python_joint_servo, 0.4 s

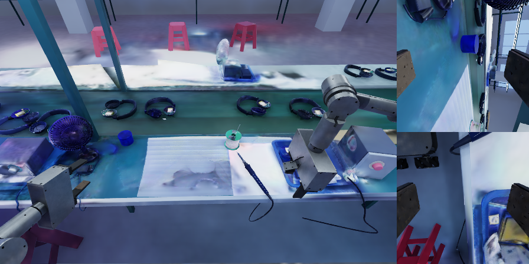R joints 154 -43 -136 -113 90 96 -14, 410 -299 103, 1 0 -100, 100 -6 1, 78. L joints 127 126 -79 -126 -7 23 -66, 456 390 92, 92 -11 -37, 36 -11 93, 78. Torso joints 142. Base. Camera 81 0 623, 74 0 -68, 0 -100 0
right.servo_j([2.694, -0.758, -2.366, -1.969, 1.572, 1.679, -0.245])
right.gripper.move(0.078)
left.servo_j([2.209, 2.200, -1.371, -2.206, -0.127, 0.395, -1.160])
left.gripper.move(0.078)
torso.move(0.142)
base.move(0.000, 0.000, 0.000)

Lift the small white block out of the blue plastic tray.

left.servo_j([1.936, 2.083, -1.123, -2.048, 0.217, 0.424, -1.149])
